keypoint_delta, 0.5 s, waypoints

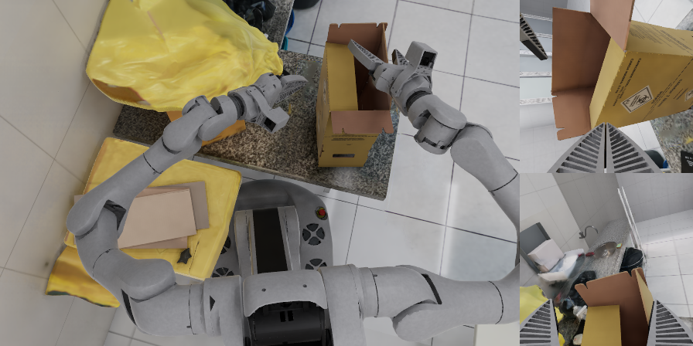R 270 918 666, -21 44 87, 93 36 4, 119. L 97 1006 630, 70 44 56, -35 90 -27, 0. Camera 1442, -2 94 34, 100 2 0

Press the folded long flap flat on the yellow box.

R477504517495509496509493506 L500499500500502500500502500
